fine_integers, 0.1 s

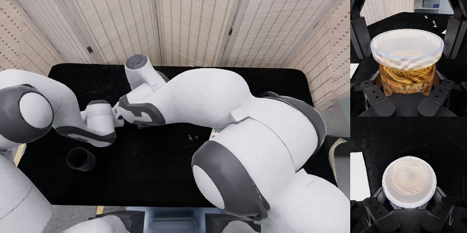R 516 131 83, 0 1 -100, -95 -31 0, 82. L 521 116 22, 29 -89 -35, -95 -31 0, 80. Camera 133 -9 861, 41 2 -91, 4 -100 -1
51582,13105,8276,-25320,18471,94,8183,52096,11633,2182,17371,-12560,12054,8046

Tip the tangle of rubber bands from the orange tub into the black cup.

51548,13083,8450,-25474,18338,13,4200,52129,11638,2185,17370,-12561,12060,4051
